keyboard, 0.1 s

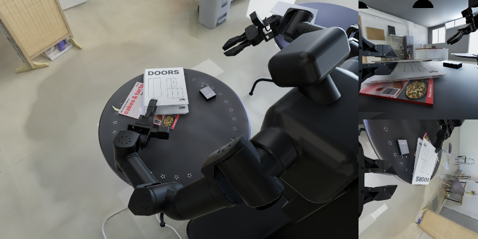R 231 846 1000, -79 62 -2, -13 -13 98, 29. L -116 921 734, 18 16 97, -5 99 -15, 11. Camera 981, 0 82 57, 100 0 0

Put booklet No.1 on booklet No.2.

-
